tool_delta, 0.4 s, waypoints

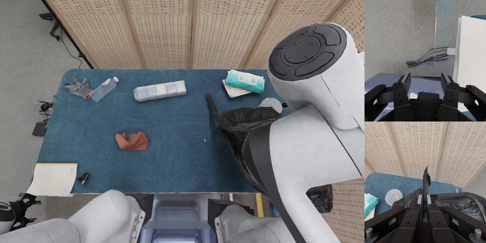R 351 377 173, 67 73 11, 17 0 -99, 6. L -622 786 -100, 0 100 -7, 0 7 100, 50. Camera 851, 0 93 36, 100 0 0

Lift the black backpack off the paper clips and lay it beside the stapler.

R500500499500499500494 L500500500500500500501
